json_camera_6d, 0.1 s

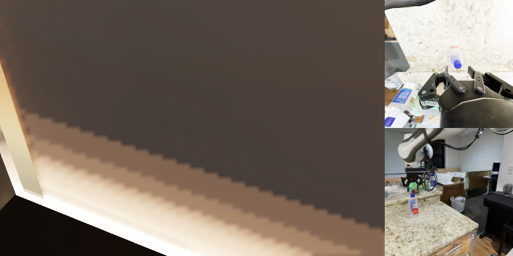R -221 -93 1065, -21 67 71, -41 60 -69, 65. Camera 849, 0 -75 -66
{"arm": {"position": [-0.221, -0.093, 1.065], "rotation": [0.889, 0.433, -0.148, -0.407, 0.599, -0.690], "gripper": 0.065}}

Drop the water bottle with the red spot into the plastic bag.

{"arm": {"position": [-0.233, -0.081, 1.068], "rotation": [0.885, 0.442, -0.145, -0.414, 0.607, -0.678], "gripper": 0.065}}
